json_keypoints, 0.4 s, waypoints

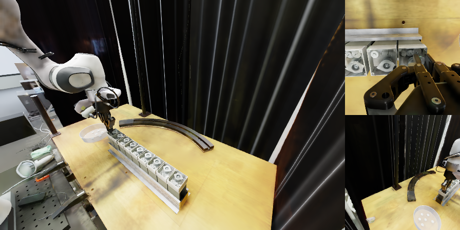R 430 81 134, -1 0 -100, -4 100 0, 14. Camera 250 -518 501, 65 58 -48, 66 -75 -2
{"arm": {"points": [431.4, 80.7, 253.6, 431.1, 64.3, 133.5, 429.7, 98.0, 133.6]}}

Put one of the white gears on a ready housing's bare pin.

{"arm": {"points": [432.8, 81.0, 248.3, 432.1, 71.2, 128.3, 431.3, 91.1, 128.3]}}
